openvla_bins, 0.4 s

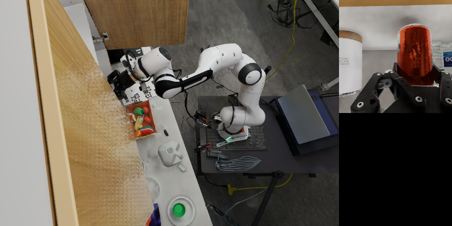R -299 -93 945, -83 44 34, 33 88 -34, 66. Camera 1474, 0 -33 -94

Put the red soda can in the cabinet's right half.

101 129 132 127 128 127 191
